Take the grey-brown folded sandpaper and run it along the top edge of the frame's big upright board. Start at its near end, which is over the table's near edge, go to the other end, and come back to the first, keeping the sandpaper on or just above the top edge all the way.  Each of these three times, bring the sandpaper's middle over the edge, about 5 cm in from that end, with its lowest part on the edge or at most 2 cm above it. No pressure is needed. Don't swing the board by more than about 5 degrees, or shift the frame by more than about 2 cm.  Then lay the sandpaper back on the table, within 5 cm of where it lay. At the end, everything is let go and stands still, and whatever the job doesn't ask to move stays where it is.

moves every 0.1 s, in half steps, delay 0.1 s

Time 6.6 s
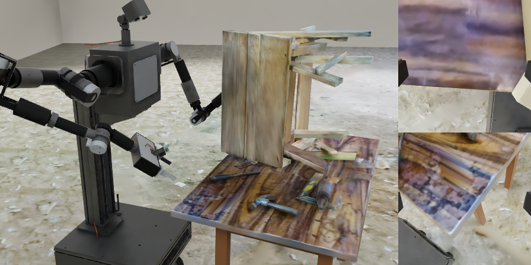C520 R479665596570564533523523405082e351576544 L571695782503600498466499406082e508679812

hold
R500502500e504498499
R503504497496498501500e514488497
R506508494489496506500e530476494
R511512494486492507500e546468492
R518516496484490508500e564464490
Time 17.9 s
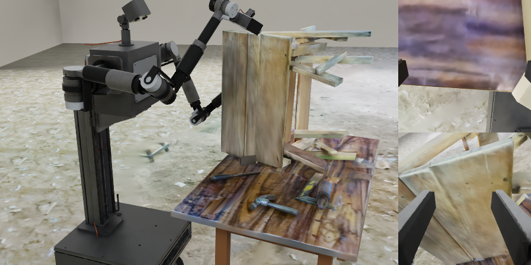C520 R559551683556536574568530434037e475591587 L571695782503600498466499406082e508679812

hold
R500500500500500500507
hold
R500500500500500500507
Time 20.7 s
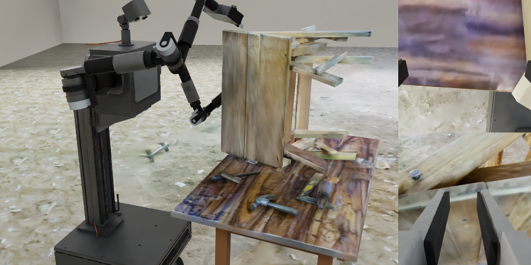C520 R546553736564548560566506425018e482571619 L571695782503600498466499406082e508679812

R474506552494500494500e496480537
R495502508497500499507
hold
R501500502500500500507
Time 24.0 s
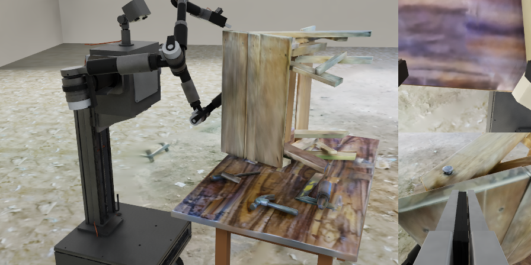C520 R537554738577537553552513416000e484577626 L571695782503600498466499406082e508679812

R496498482508506499500e502518495
hold
hold
hold
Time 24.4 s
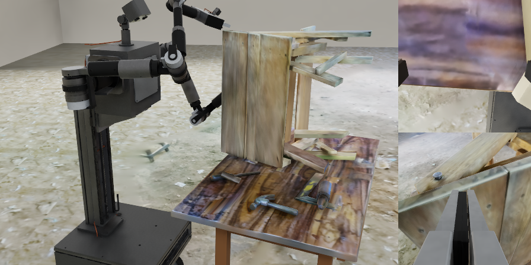C520 R536553734579532552548518414000e485584624 L571695782503600498466499406082e508679812

hold
R512520491501504504500e501510496
R542572468502516512500e503540484
R576646439503530520500e502578471
R588716413505540526500e498612458
R576772394502546529500e487638452
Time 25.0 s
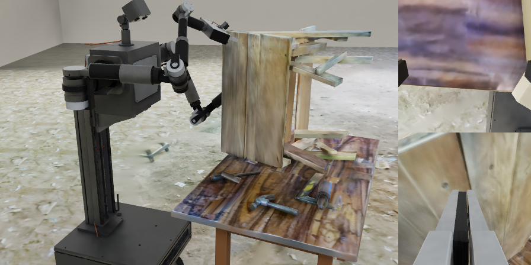C520 R547574724583539539531525408000e484595620 L571695782503600498466499406082e508679812

R546808386500548530500e472654451
R506824387499548528500e455662452
R460822395499544526500e438658458
R421800410499536522500e427646463
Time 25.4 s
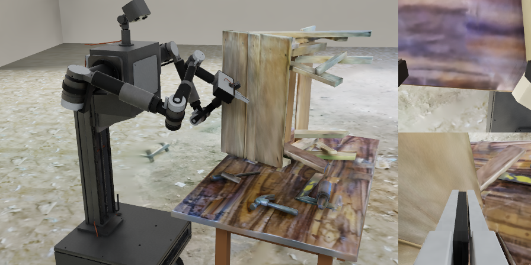C520 R556631702584554512495529404000e480622611 L571695782503600498466499406082e508679812

R398760428498528518500e423628468
R390708448498522513500e427604480
R405648466499514509500e440574486
R439586484500506506500e463542492
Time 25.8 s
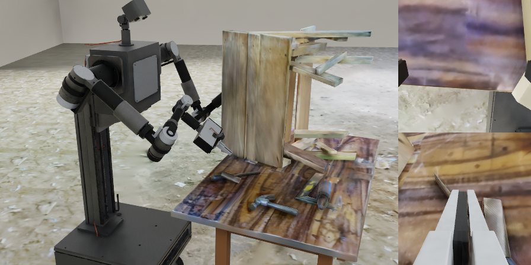C520 R535690685576564491468526409000e464651604 L571695782503600498466499406082e508679812

R475532494e486516497
R496506499
hold
hold
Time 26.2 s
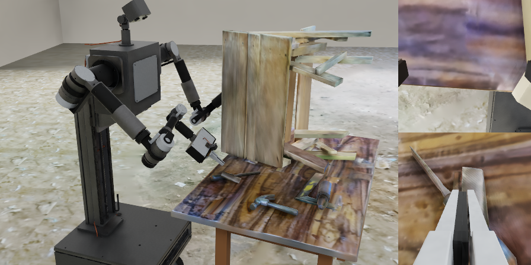C520 R529698683574566490465525410000e460655603 L571695782503600498466499406082e508679812

hold
R504506499500502500540
R506512498500502500540
R504514501500500500535
R504512501500500500520
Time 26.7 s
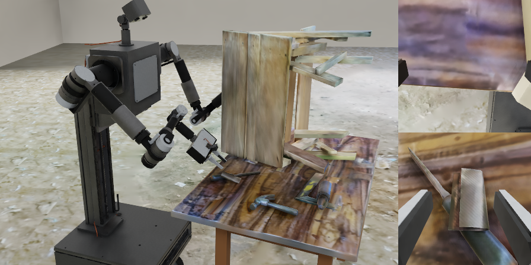C520 R530699683575566489465525410049e459656603 L571695782503600498466499406082e508679812

R504512499
R504510499
R504508499
R504508499
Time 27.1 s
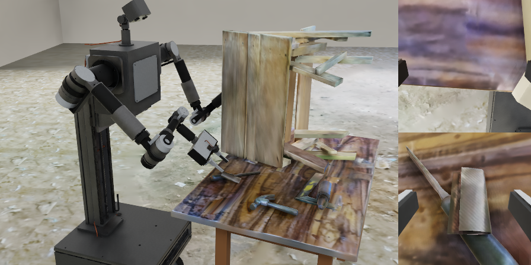C520 R532701683575566489465526410061e459656603 L571695782503600498466499406082e508679812

R502508499
R502508499
R502508499
R502506499
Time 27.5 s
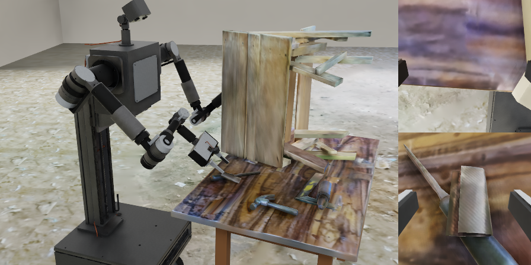C520 R532702683575566490465526410061e459657603 L571695782503600498466499406082e508679812

R502504499e506492498
R502504499e506492498
R502504499
R502504499
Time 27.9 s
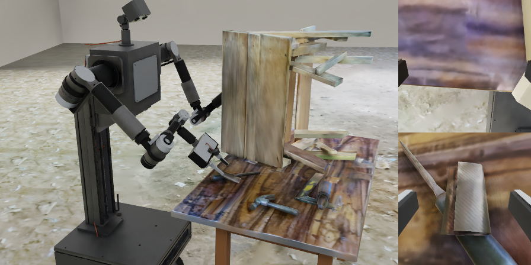C520 R532704682575566489465525410061e459656603 L571695782503600498466499406082e508679812

R502504499
R503504501
R501506502
R500506500
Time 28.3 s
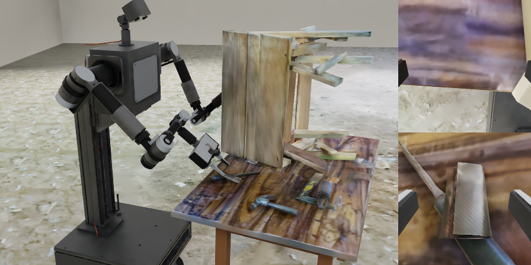C520 R533705682575566489465525410061e459656603 L571695782503600498466499406082e508679812

R502504499
R502504499
hold
hold
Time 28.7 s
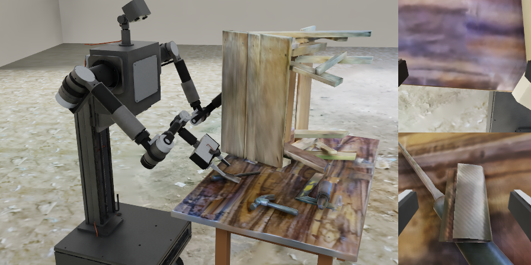C520 R533705682575566489465525410061e459656603 L571695782503600498466499406082e508679812

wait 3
R503512501498500501500
R507524502496500501500
R508526504496498501500
R506522504496498501500
